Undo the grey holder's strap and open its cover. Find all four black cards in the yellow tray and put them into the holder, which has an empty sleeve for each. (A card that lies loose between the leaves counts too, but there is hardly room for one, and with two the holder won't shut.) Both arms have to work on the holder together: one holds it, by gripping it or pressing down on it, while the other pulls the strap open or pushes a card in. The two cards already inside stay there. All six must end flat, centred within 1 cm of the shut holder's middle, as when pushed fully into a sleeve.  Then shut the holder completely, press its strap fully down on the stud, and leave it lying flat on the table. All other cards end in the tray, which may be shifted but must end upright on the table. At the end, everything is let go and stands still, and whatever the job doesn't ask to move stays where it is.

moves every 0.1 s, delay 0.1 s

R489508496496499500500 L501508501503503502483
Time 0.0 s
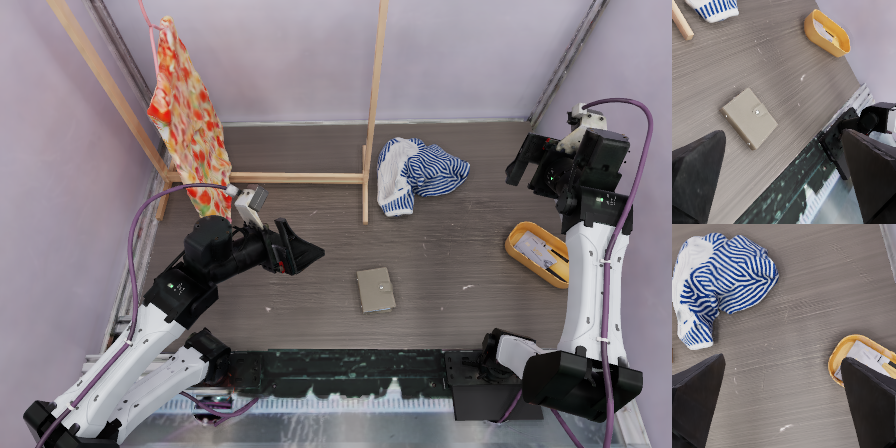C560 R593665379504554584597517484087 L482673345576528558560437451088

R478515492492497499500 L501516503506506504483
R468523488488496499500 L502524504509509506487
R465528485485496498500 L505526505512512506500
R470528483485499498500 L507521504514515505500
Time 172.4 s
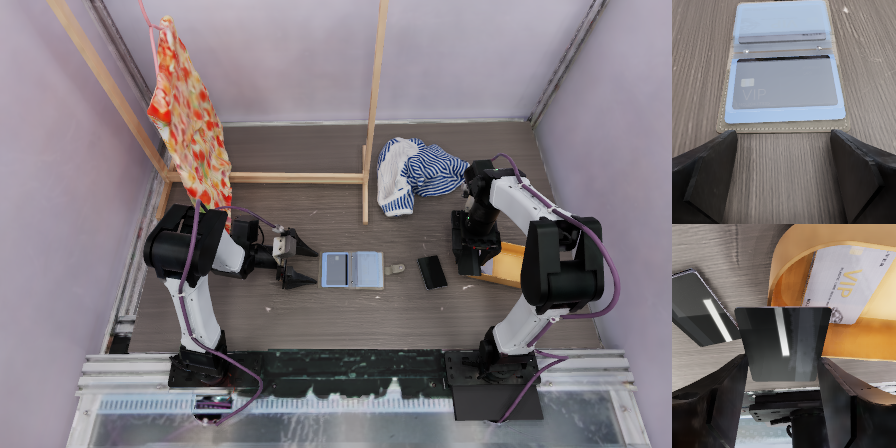C560 R573725359501600495599498490053 L483735359598518499498502400071

R469489505505503498490 L500502499
R468490506505504498490 L500502499
R467491508505504498490 L500502499
R459491509504504498490 L500502499
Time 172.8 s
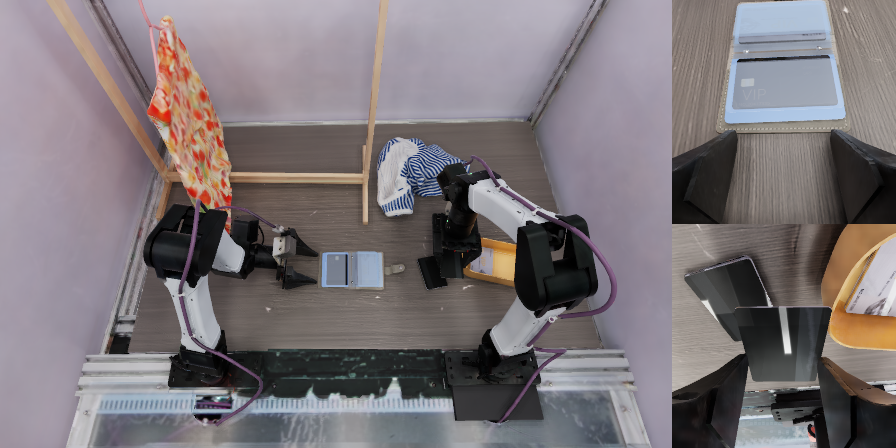C560 R562725357504600495600496492053 L483735359598518499498502400071

R466490511505503499490 L500502499
R466489512505504499490 L500502499
R465488511505504499490 L500502499
R457489512505503499490 L500502499
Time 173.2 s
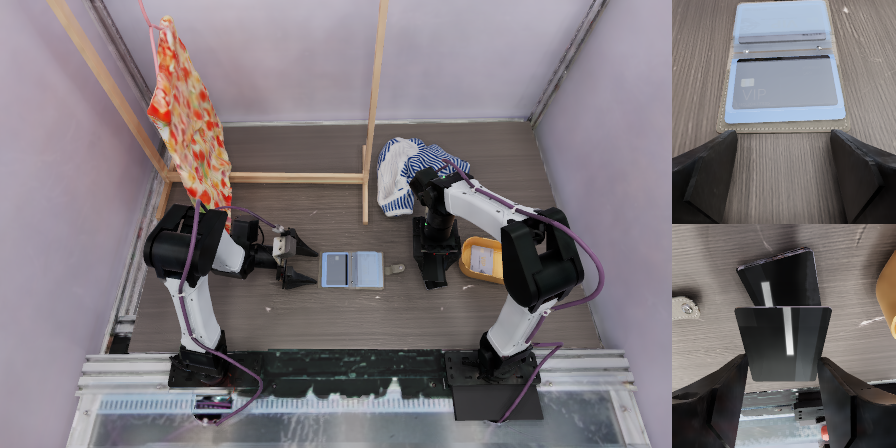C560 R551726356506600495600494494053 L483735359598518499498502400071

R463489511505502500490 L500502499
R464489510505503499490 L500502499
R464488510505504499490 L500502499
R456488511505503499490 L500502499
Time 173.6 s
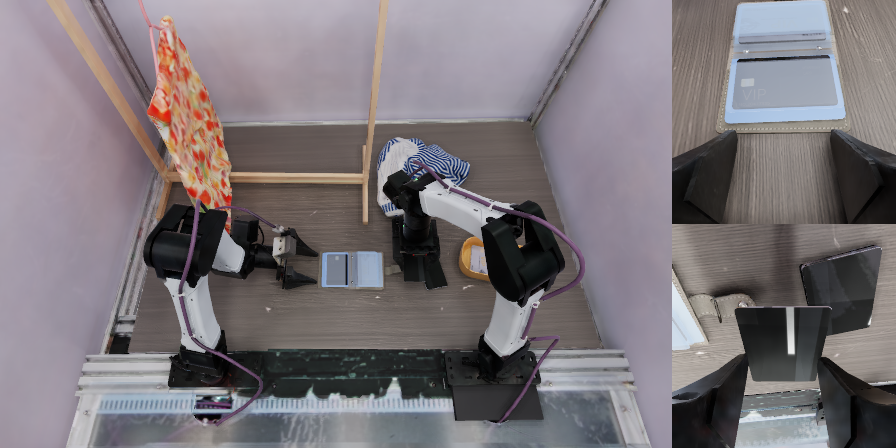C560 R540727356507600495600492497053 L483735359598518499498502400071

R464488509505503500490 L500502499
R464489507504503500490 L500502499
R464488508504504499490 L500502499
R456488510504503499490 L500502499
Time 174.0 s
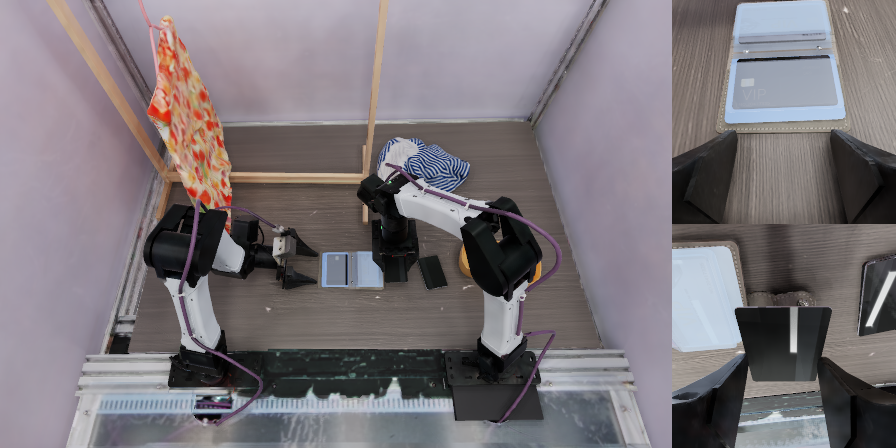C560 R528727356509599496600491498053 L483735359598518499498502400071

R464488508504502500490 L500502499
R466490505504502499490 L500502499
R471489505503503498490 L500502499
R468490508504503498490 L500502499
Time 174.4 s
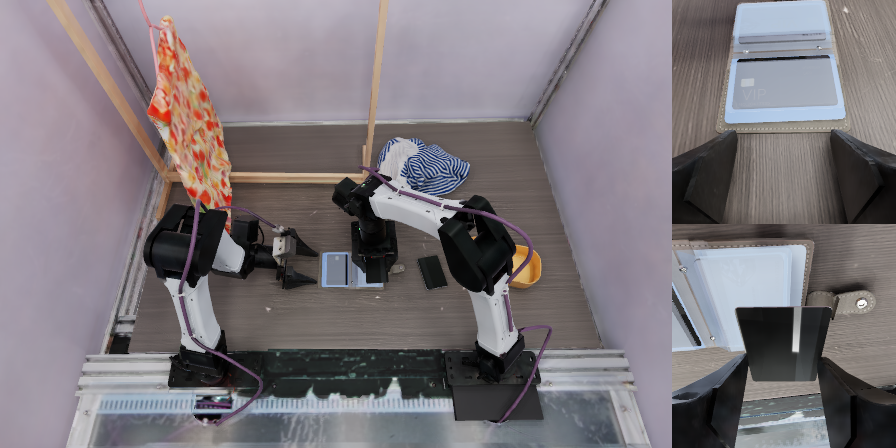C560 R517728356511599496599489500053 L483735359598518499498502400071

R473491508504502499490 L500502499
R479492505503502498490
R484491506503503497490 L500502499
R485492508504503497490 L500502499
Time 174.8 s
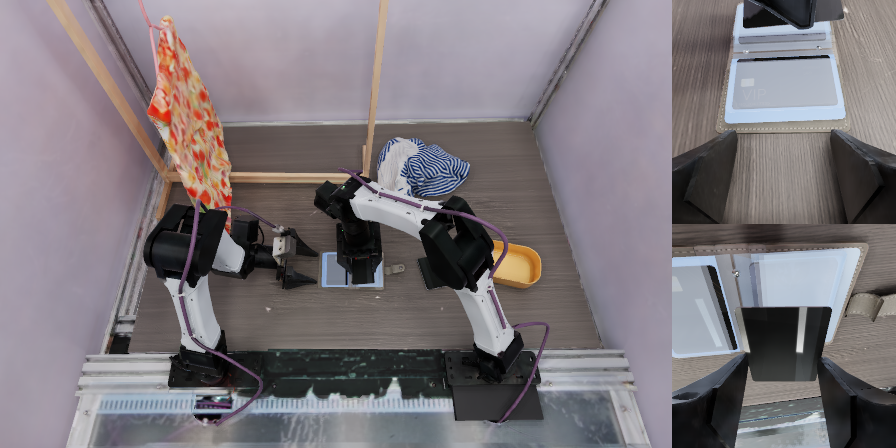C560 R509730356513599496599487501053 L483735359598518499498502400071

R487493508504503497490 L500502499
R490491506504502498490 L500502499
R493491507504502498490 L500502499
R494492508504502498490 L500502499
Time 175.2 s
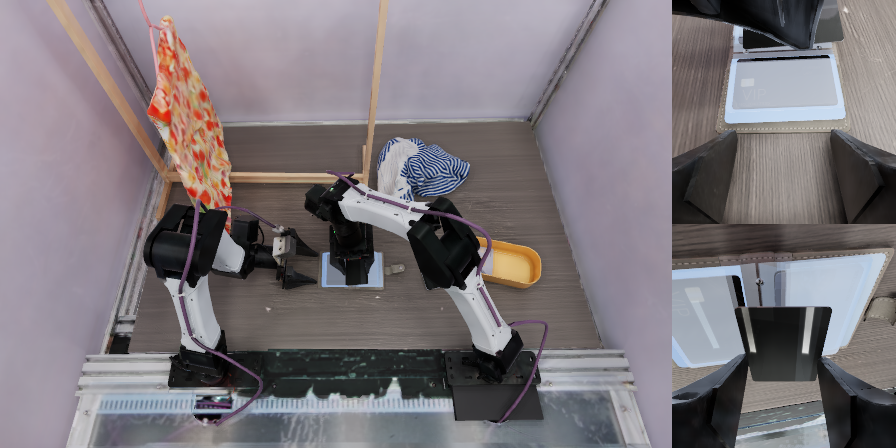C560 R505732356516599496599484501053 L483735359598518499498502400071

R495494508504502497490
R495495508504502497490 L500502499
R496492508504502498490 L500502499
R497488508505502499490
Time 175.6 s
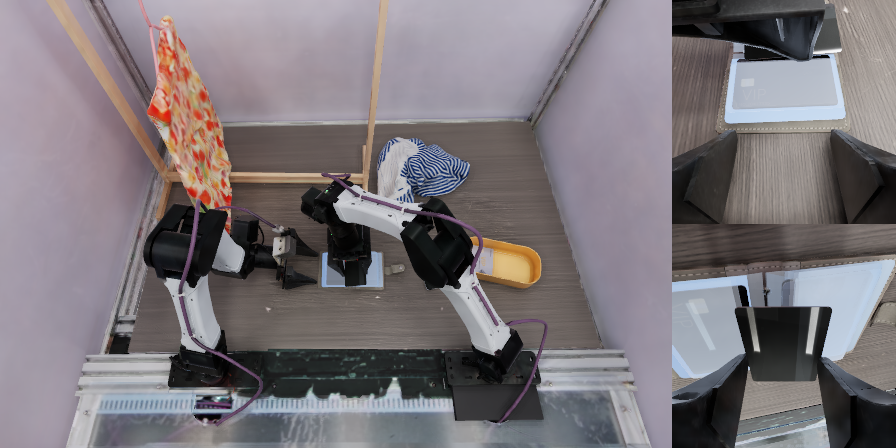C560 R505734356519598495598481501053 L483735359598518499498502400071

R497486508505502500490 L500502499
R497486508505502501490 L500502499
R497486508504502501490
R497487507504502501490 L500502499
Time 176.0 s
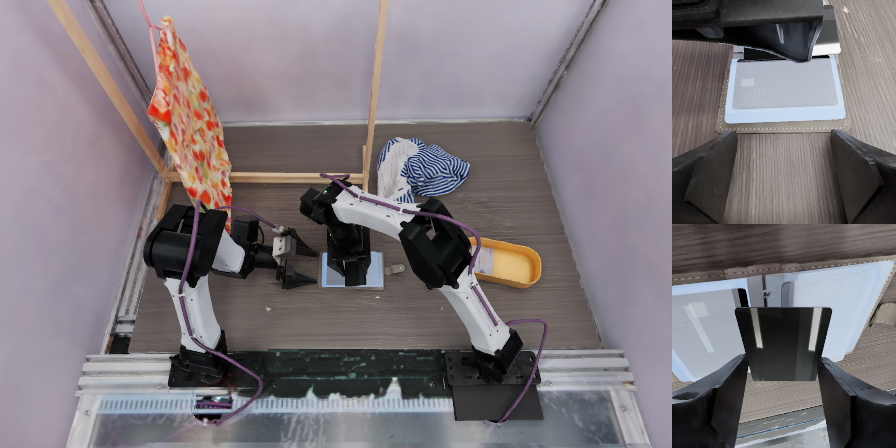C560 R505734357521598496598479501053 L483735359598518499498502400071

R497489505503502501490 L500502499
R500493503 L500502499
R501496501 L500502499
R500496501 L500502499
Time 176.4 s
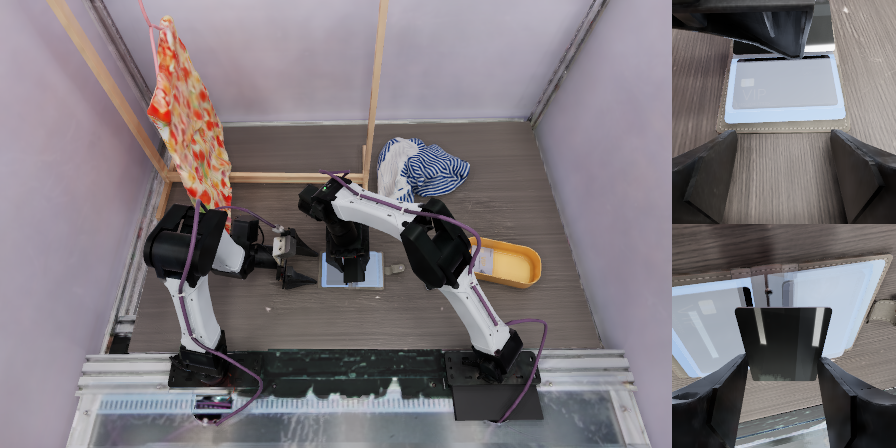C560 R504732358520598498598480499053 L483735359598518499498502400071

R499497501 L500502499
R499497501 L500502499
R499497501 L500502499
R499497501 L500502499
R499497501 L500502499
R499497501 L500502499
R499498501
L500502499
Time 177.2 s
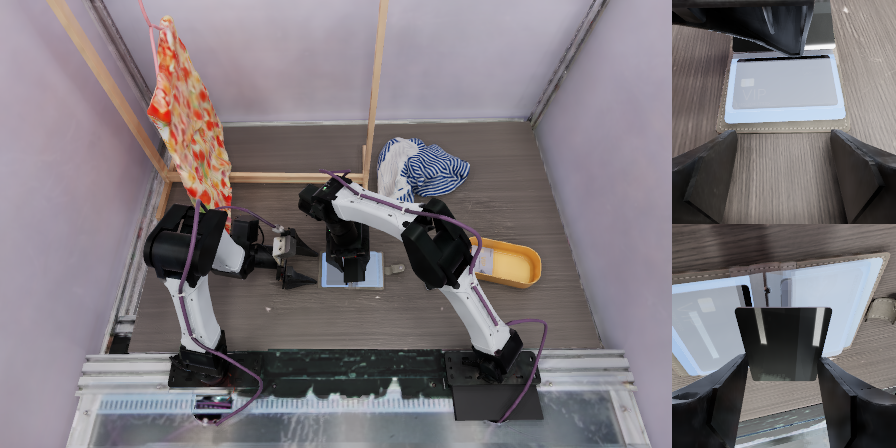C560 R504731358520598499598480498053 L483735359598518499498502400071

L500502499
L500502499
L500502499
R501502500 L500502499
R502502501 L500502499
R503505501 L500502499
R503507501500498500490
R503510500 L500502499
R503512500
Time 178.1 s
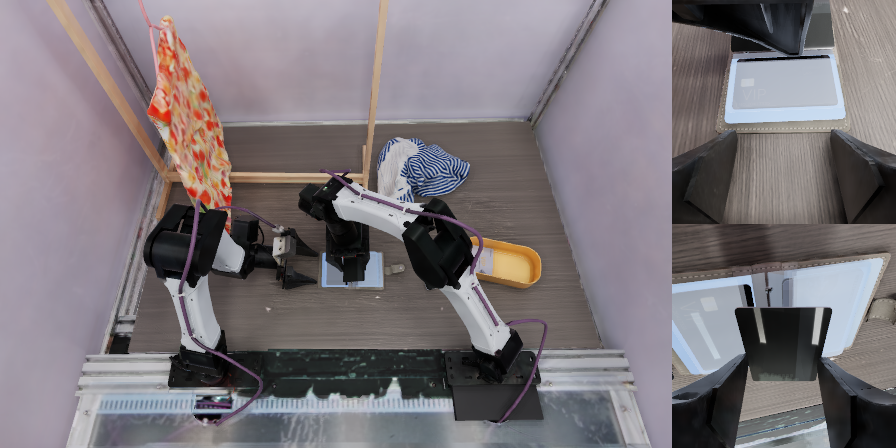C560 R504731358520598499598480498053 L483735359598518499498502400071

R503511500 L500502499
R503508501 L500502499
R503506501 L500502499
R504506500
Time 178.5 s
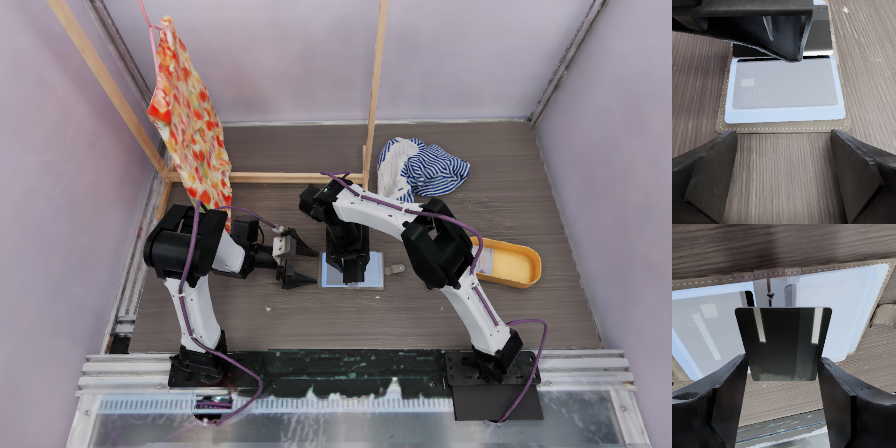C560 R504733358519598500598481498053 L483735359598518499498502400071

R504506500 L500502499
R504506500 L500502499
R504505500 L500502499
R503503500 L500502499
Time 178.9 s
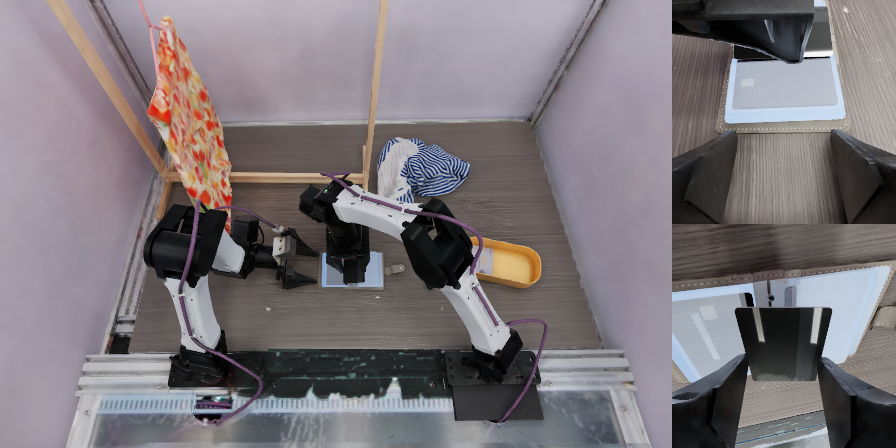C560 R504734358519598500598481499053 L483735359598518499498502400071

R502502500 L500502499
R502501501 L500502499
R501501501 L500502499
L500502499
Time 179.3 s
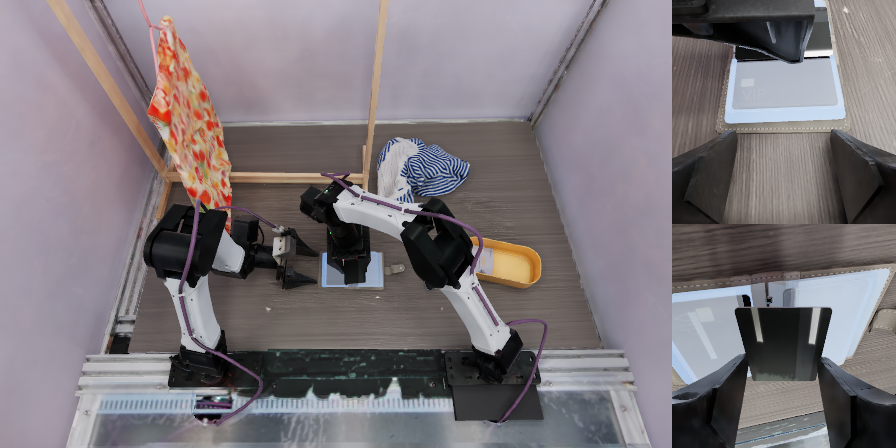C560 R504734358519598499598481500053 L483735359598518499498502400071

L500502499
L500502499
L500502499
hold
R501501500 L500502499
L500502499
L500502499
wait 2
L500502499
L500502499
L500502499
L500502499
L500502499
hold
L500502499
L500502499
hold
L500502499
L500502499
L500502499
L500502499
L500502499
L500502499
L500502499
L500502499
L500502499
L500502499
L500502499
L500502499
hold
L500502499
L500502499
R501500500 L500502499
hold
L500502499
L500502499
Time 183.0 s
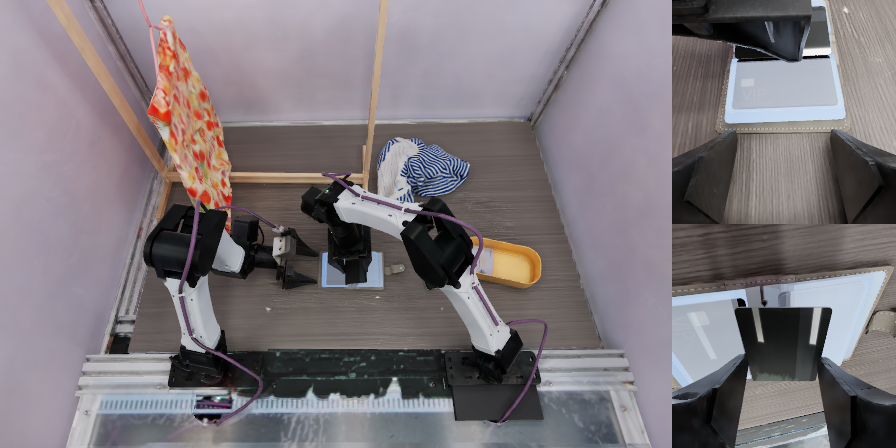C560 R505734358520598499598480500053 L483735359598518499498502400071

hold
L500502499
L500502499
L500502499
L500502499
hold
L500502499
L500502499
L500502499
L500502499
hold
R500499501500500500514 L500502499
R500499501500500500509
R500499501500500500507 L500502499
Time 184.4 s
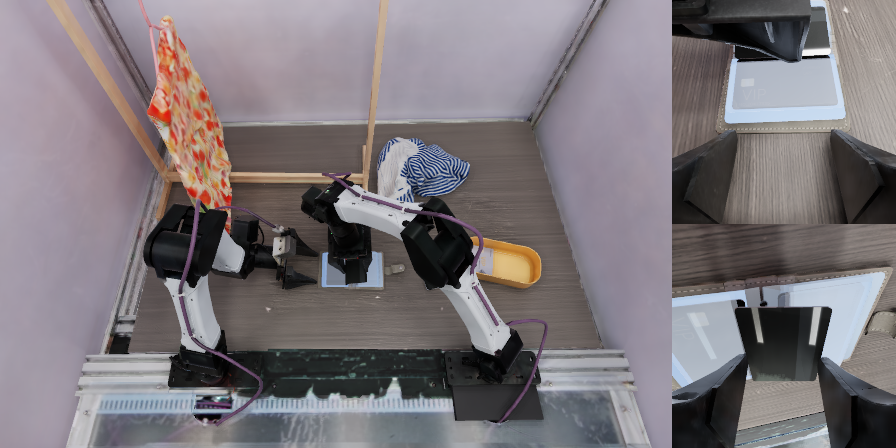C560 R505735358520598499598480500053 L483735359598518499498502400071

hold
L500502499
L500502499
L500502499
R499499502500500503500 L500497499
R499498503500500506500 L500491499
R498498504500500509500 L500492499
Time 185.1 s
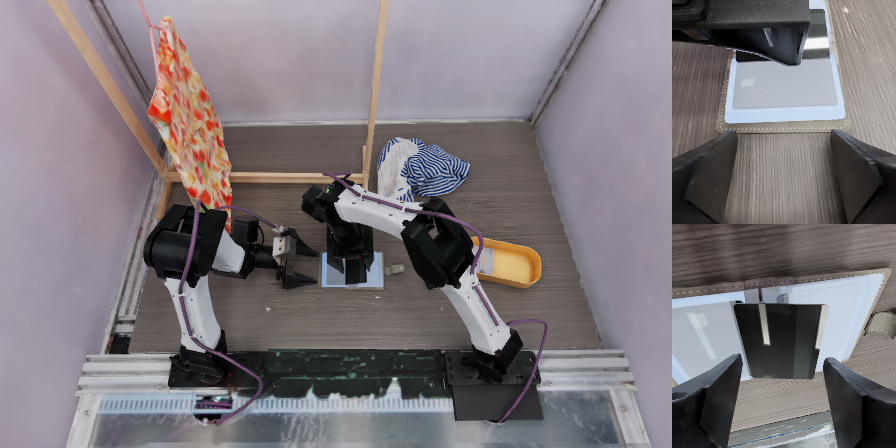C560 R505735359520598499598480500061 L483735359598518499499502400071

R498497504500501511500 L500491499
R495496503500501513500 L501492500
R492495503500500515500 L502492499
R490495501500499513500 L506492500501502498500
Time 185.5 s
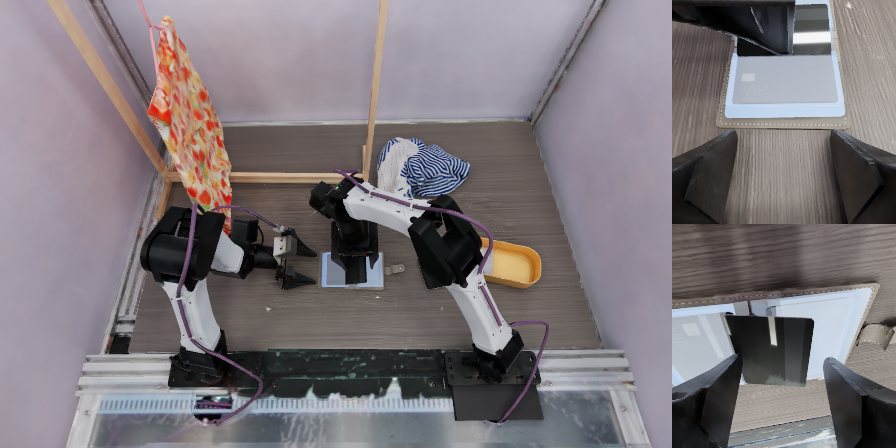C560 R507735360514599500599486499061 L482735359598520501501501400071

R490496500500499510500 L509492500501502498500
R490497499500499511500 L513492500501502498500
R493498496499499512500 L514492500501501497500
R494498496499500511500 L512492501501501497500
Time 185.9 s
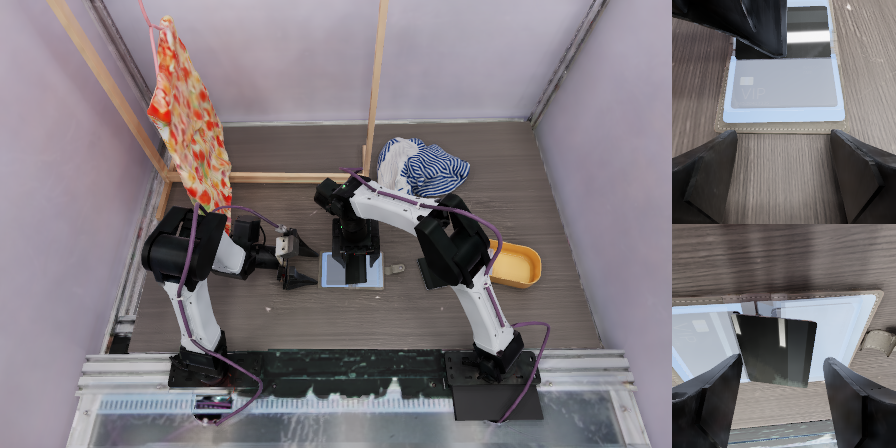C560 R507734361507600500600493499061 L483735358598521501500501400071

R493495498499500514500 L509492502501501497500
R491495500500499516500 L507492503501502496500
R492497498500499517500 L506492502502503496500
R492497499500499518500 L505492501502503496500
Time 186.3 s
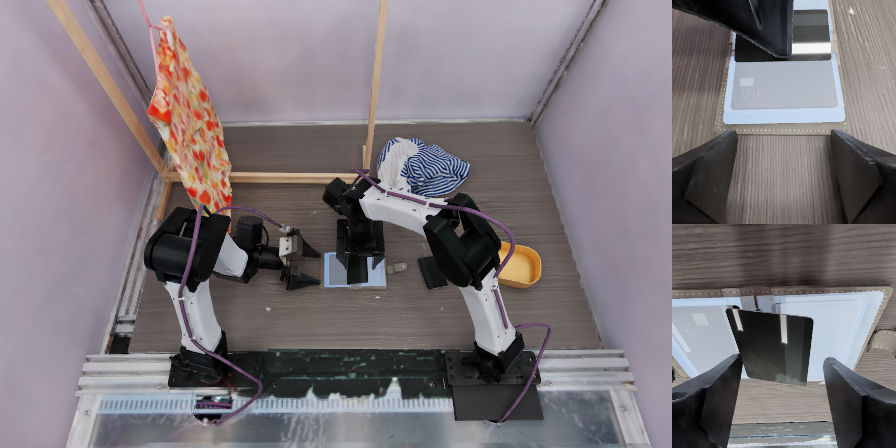C560 R508735360501600499600499498061 L485735358598522502502500400071

R489496500500499515500 L506495501502503496500
R488496501500499512500 L506498501502503496500
R487497500500498509500 L506499501502503497500
R489498498500498507500 L504499500501503497500
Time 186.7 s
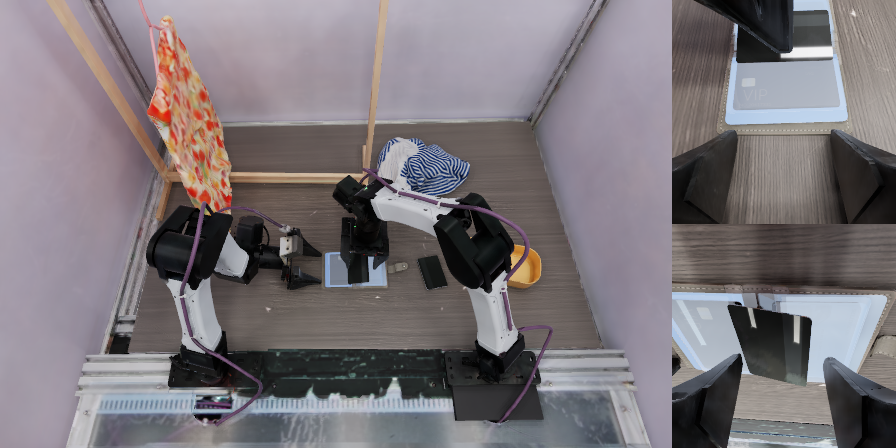C560 R509734361491600500600509498061 L485735359598520502502501400071

R491498497499499505500 L503499500501502498500
R493498496499499505500 L503499500
R494498497499499504500 L503499500
R495498498500499503500 L502499499
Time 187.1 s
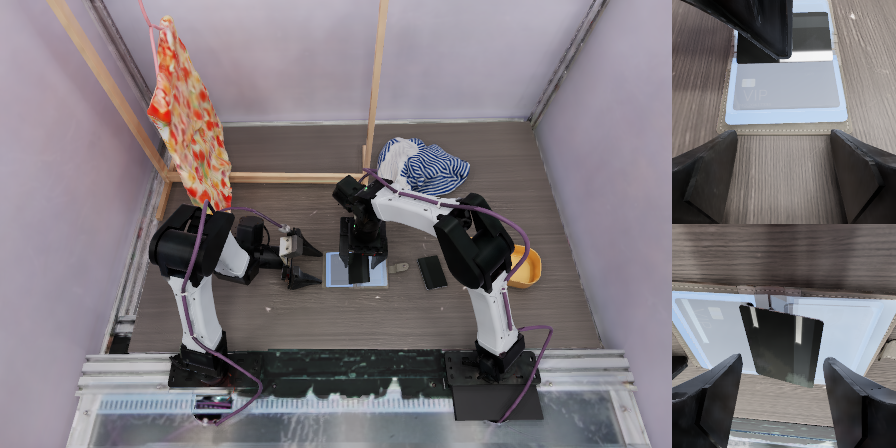C560 R508734361488599500599512498061 L486735359598519501501501400071

R496499499 L502499499
R498499499 L502499500
hold
hold
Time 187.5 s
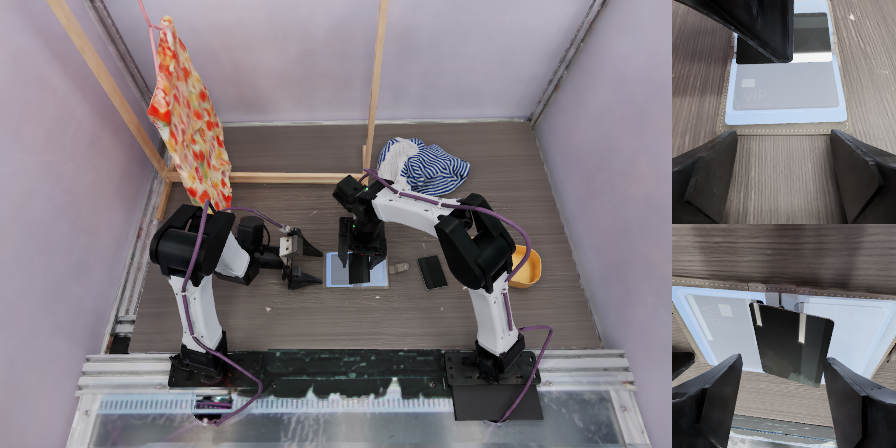C560 R507734361486599499599514499061 L486735359598519501501501400071

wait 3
R498500500
R496501500500500499500
R494501500500499498500
R492501500
R491501500500499497500
R491503501499499496500
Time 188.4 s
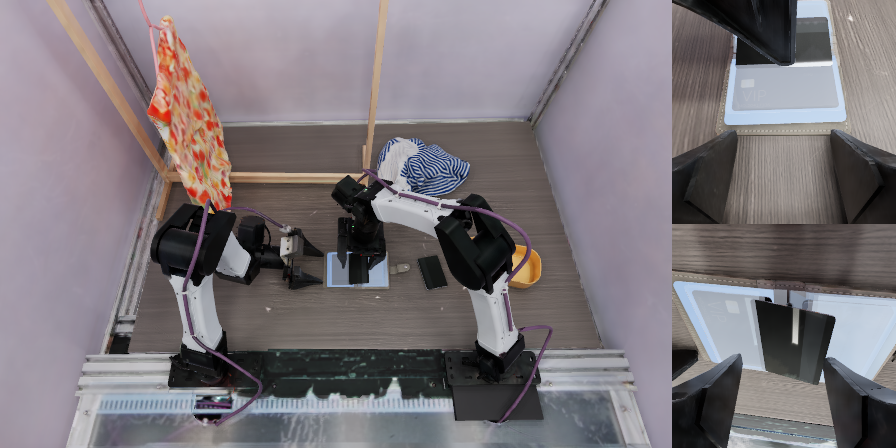C560 R506733360485599500599515500061 L486735359598518500500501400071

R494505501499500496500
R498509500498501495500
R502512499497501494500
R503512499497501494500
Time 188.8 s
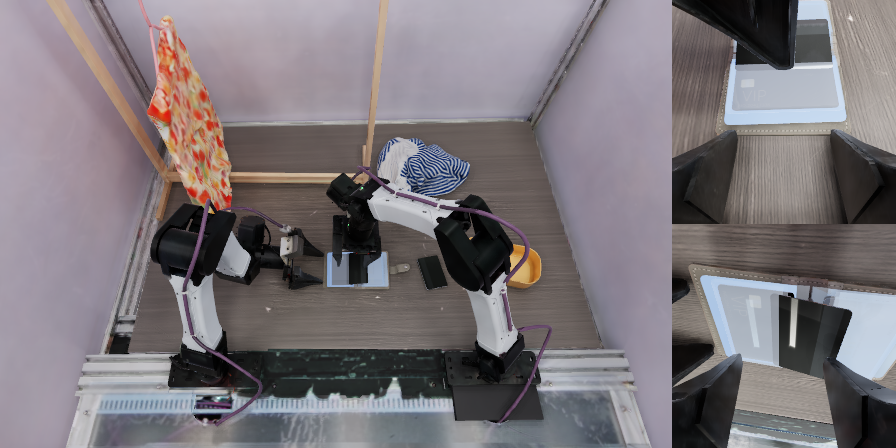C560 R503731361484599501599516502061 L486735359598518500500501400071

R502511500498501495500
R502510500498501495500
R502509500499501496500
R501506500499501497500
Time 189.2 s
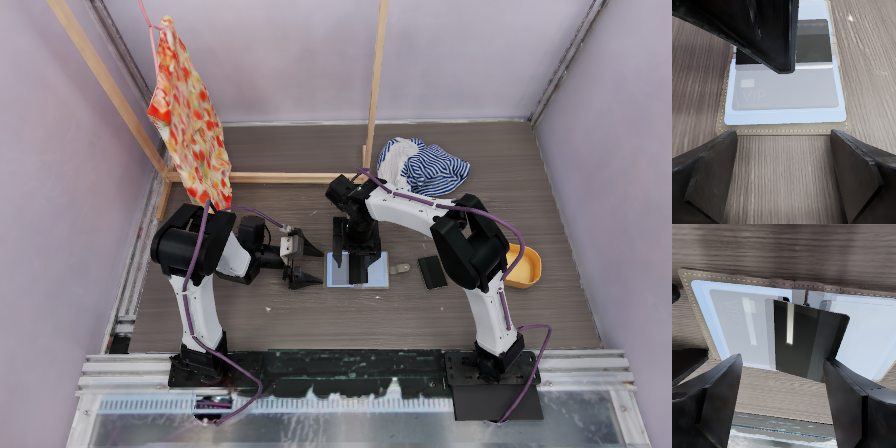C560 R503733360487599499599513502061 L486735359598518500500501400071

R501502500
R501502500
hold
hold
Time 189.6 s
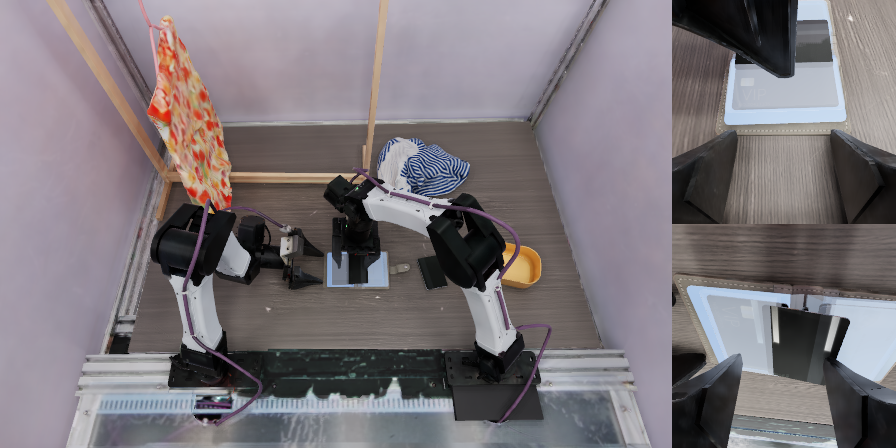C560 R503734360489599499599511501061 L486735359598518500500501400071

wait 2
R501497500
R501494499
R501494500
R500494501
R499494501
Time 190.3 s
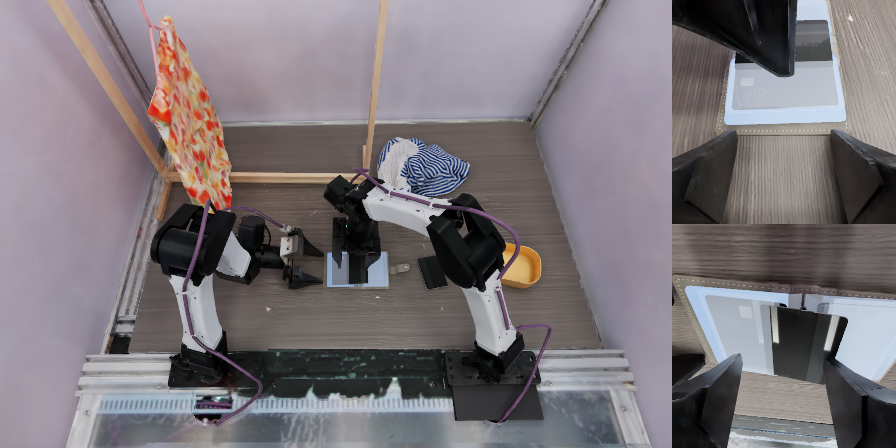C560 R504734360489599499599511501061 L487735359598518500500501400071

R498494501
R501495501
R504495501
R507496501
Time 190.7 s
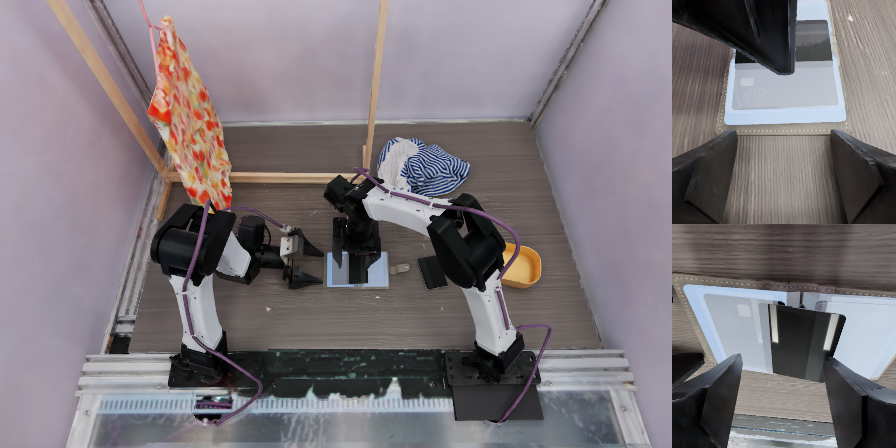C560 R504733360490599498599510501061 L487735359598518500500501400071

R510496500
R509496499
R509496499
R507494500
R507494500
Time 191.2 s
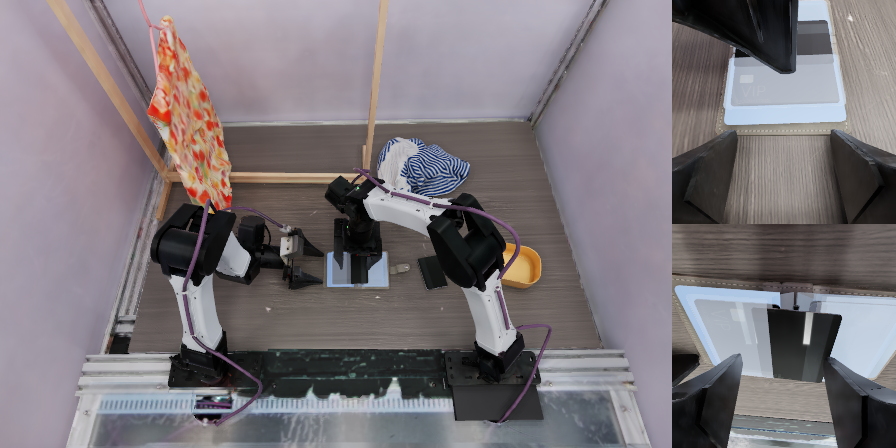C560 R505734360491600498600509500061 L487735359598518500500501400071

R506494500
R505496500
R501498502502500502500
R498502501
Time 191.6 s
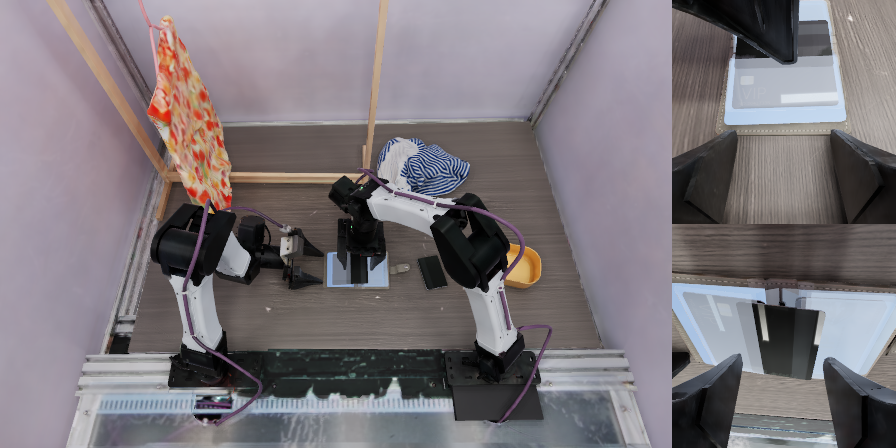C560 R507734360491600497600509500061 L487735359598518500500501400071

R496505502
R496505502
R496503503
R496502502
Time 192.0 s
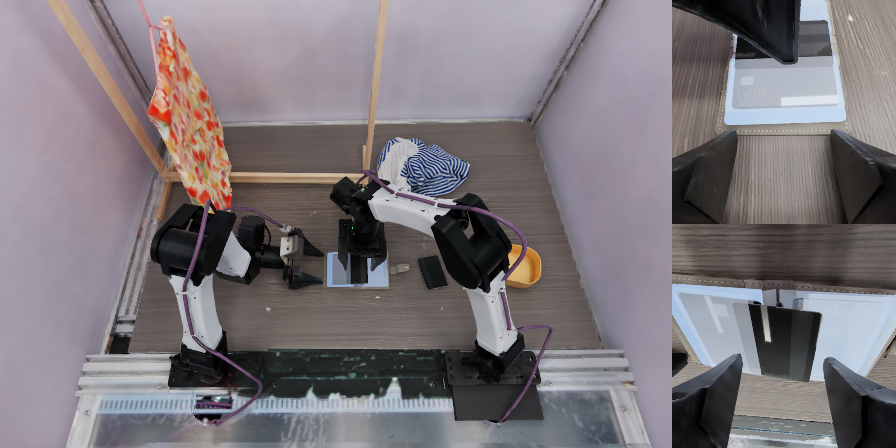C560 R507734360490600498600510500061 L487735359598518500500501400071

R497502502
R497502502
R497502502
R497502502
R497502502
R497501501
R497502501
R497501502
R497501502
R497501502
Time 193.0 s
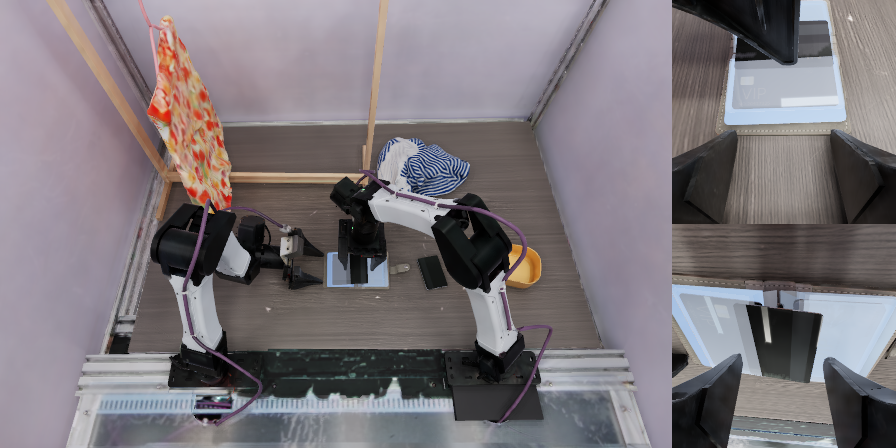C560 R507734360490599498599510500061 L487735359598518500500501400071

R497501502
R497501501
R495501501
R493501501
R492501502
R491501502
R488501503
R487501502
R489501501
R495502498
R498502497497501498500
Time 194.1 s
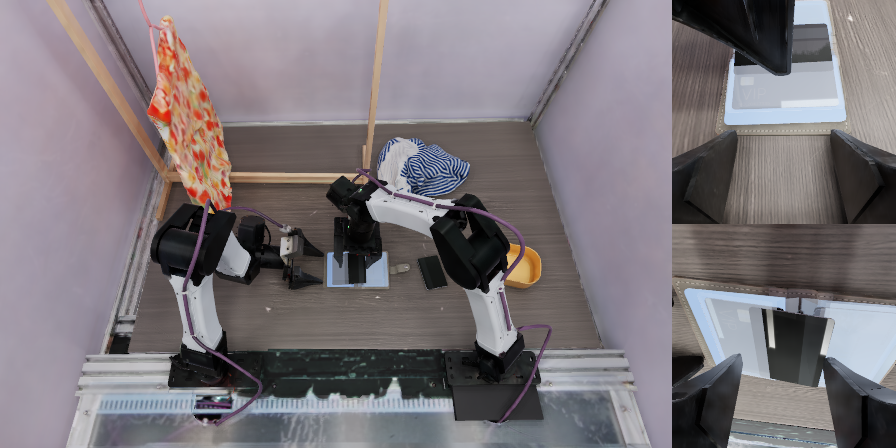C560 R504734361487599501599513501061 L487735359598518500500501400071

R499502497497501498500
R499502497497501498500
R500502496497501498500
R502502495497501498500
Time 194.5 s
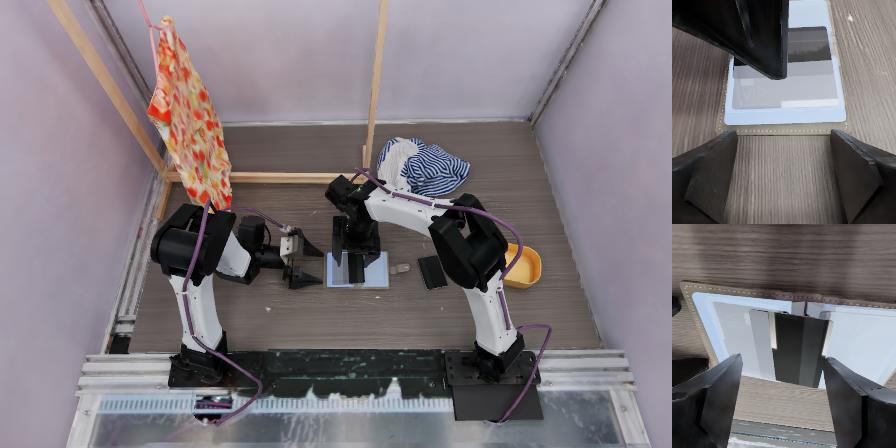C560 R503734362487599501599513501061 L487735359598518500500501400071

R503502494497500498500
R503502494498500498500
R503502494
R503502494
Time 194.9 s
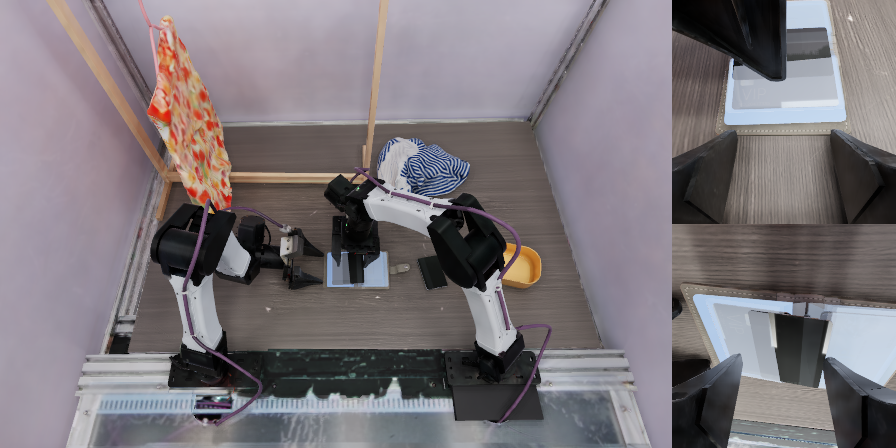C560 R503734362487599501599513500061 L487735359598518500500501400071

R503502495
R503502497
R503502498
R503502499
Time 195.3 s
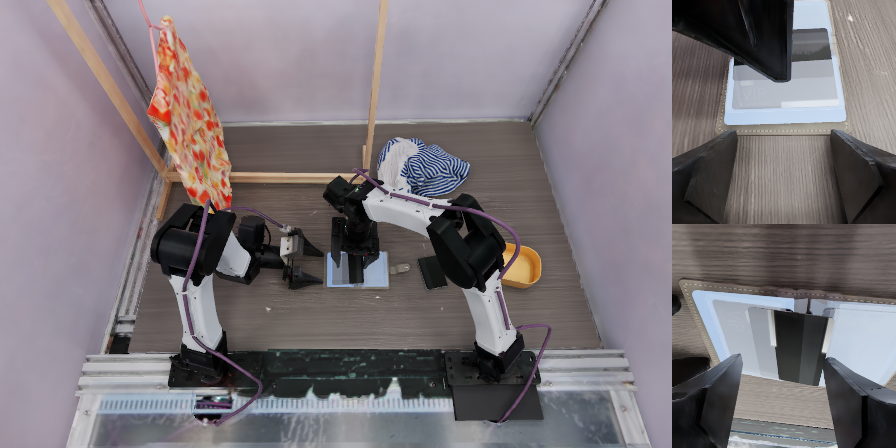C560 R503734361488599500599512500061 L487735359598518500500501400071

R503502499
R503502499
R503502499
R503502499
R503502499
R502501499
R502501499
R502501499
R502501499
R502501499
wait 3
R501502499 L497500500
R502504499 L495500500
R502504500 L495500499
R502504499 L497500498
R502504499 L499495498
R501504498 L500491498
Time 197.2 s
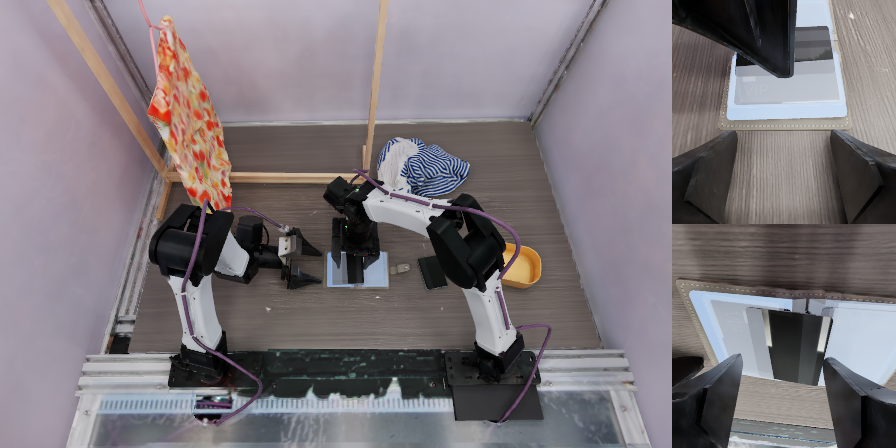C560 R503734361488599500599512500061 L485735359598518501500502400071

R502504498 L499491498
R502504498 L499494498
R502504498 L499500497
R502503498 L500502497
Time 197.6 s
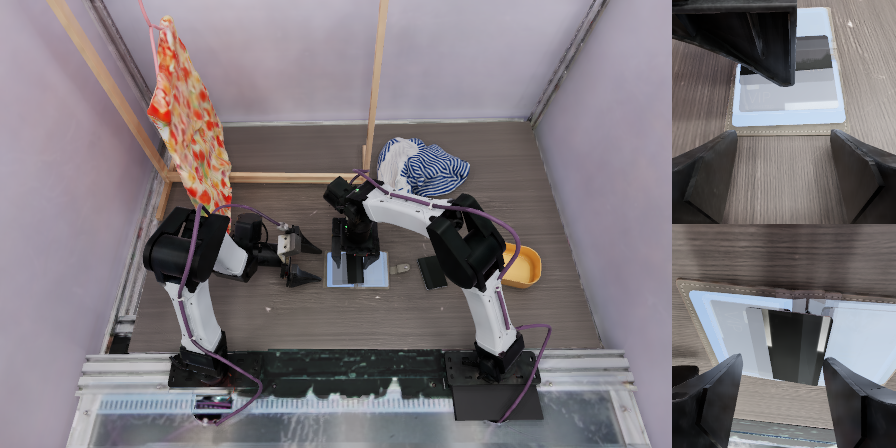C560 R503734361488599500599512500061 L485732359598518501500503400071

R502503498 L504502497
R502503499 L509501497
R502503499 L511501498
R502504499 L514502497
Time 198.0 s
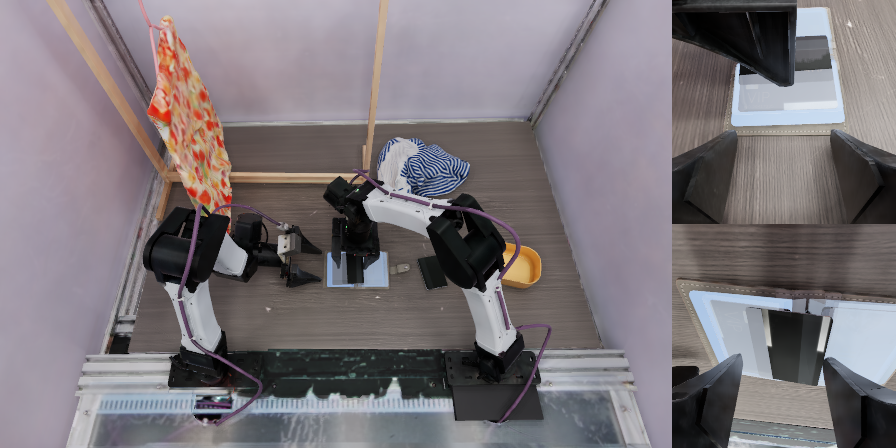C560 R503734361488599500599512500061 L485732359598518501500503400071

R502503499 L513504497498499501500
R502504499 L509506499498498502500
R502504498 L505508500498497502500
R501503498 L503508501498497502500
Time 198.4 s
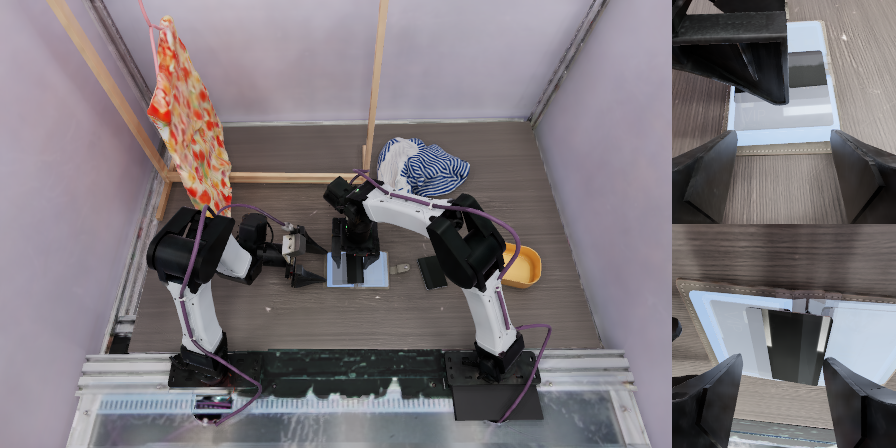C560 R503734361488599500599512500061 L489731358599517499498504400071

R502503498 L502508500498497502500
R502503498 L502511500497498502500
R502503499 L503513500497498502500
R502504498 L503514500498499502500
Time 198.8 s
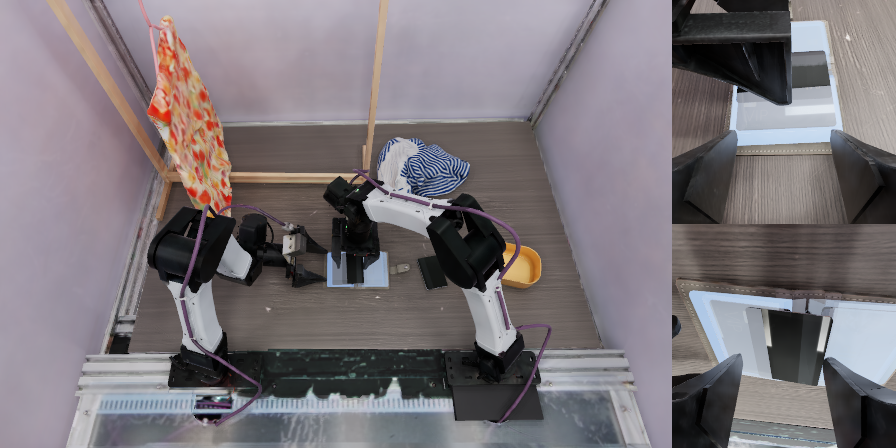C560 R503734361488599500599512500061 L489731359599517500499504400071

R502503499 L503512501
R502504498 L503508501
R502504498 L502506502
R502504498 L502504502
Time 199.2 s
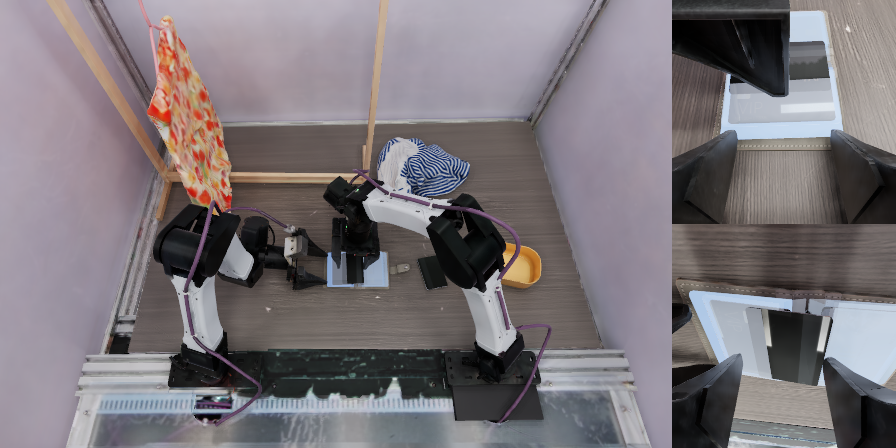C560 R503734361488599500599512500061 L489734358598518500500501400071

R502504498 L502503502
R502503498 L502504501
R502503498 L502504501
R502503498 L502503501
R502504499 L501502501
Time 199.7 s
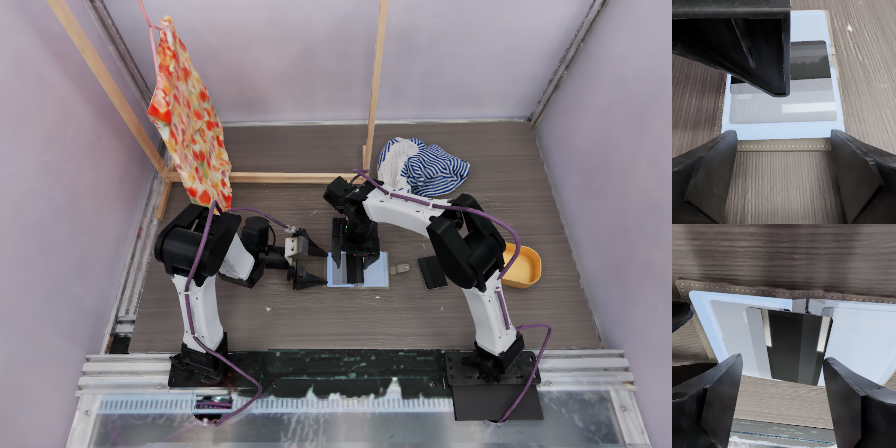C560 R503734361488599500599512500061 L489734358598518500500502400071

R502504499 L501503501
R502503499 L500503501
R502503498 L500502501
R502504498 L500502501
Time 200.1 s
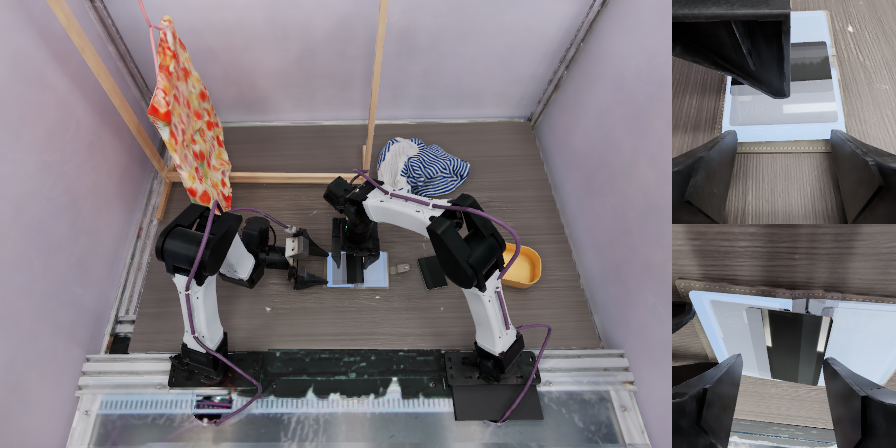C560 R503734361488599500599512500061 L490734358598518500500502400071

R502503499 L500502501
R502504498 L500502501
R502503498 L500502501
R502504498 L500502501
R502504498 L499502500
R502504498 L499502500
R502503498 L499501500
R502503498 L500500499
R502503498 L502500499
R502504498 L504500499
R502503499 L507500499
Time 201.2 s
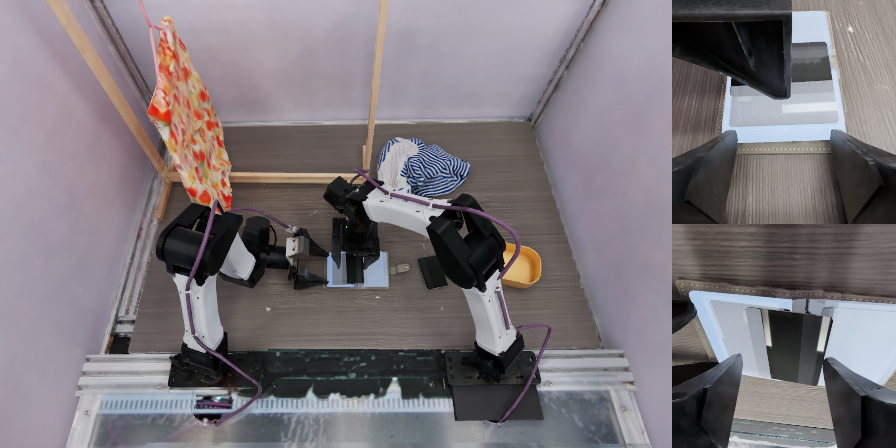C560 R503734361488599500599512500061 L490734358598518500500502400071

R502503499 L509500500
R502503499 L509500500
R502504499 L509500500
R502504499 L507500500
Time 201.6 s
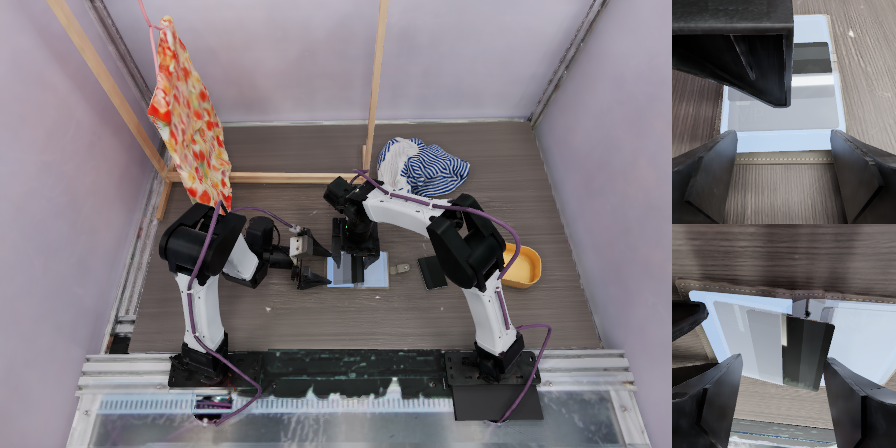C560 R503734361488599500599512500061 L492734358598518500499501400071

R501504498 L504500500
R501503498
R502503498
R502504499
